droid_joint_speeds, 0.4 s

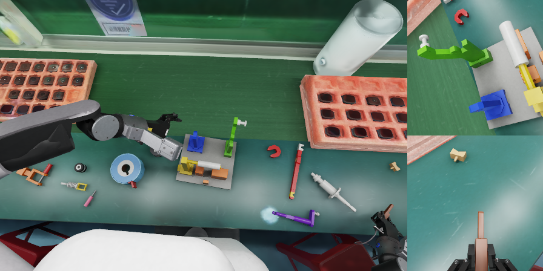R joints -59 19 48 -105 56 23 -8, 144 -650 57, 52 -53 -67, -72 -70 -1, 15. L joints -94 61 110 -121 -19 19 -36, 380 73 195, 27 -51 -82, -81 34 -47, 67. Camera 142 -32 841, 33 1 -94, 4 -100 0

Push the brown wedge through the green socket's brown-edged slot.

[0.37, 0.55, -0.14, 0.27, 0.07, 0.11, 0.60, 1.00, 0.00, 0.00, 0.00, 0.00, 0.00, 0.00, 0.00, 0.05]
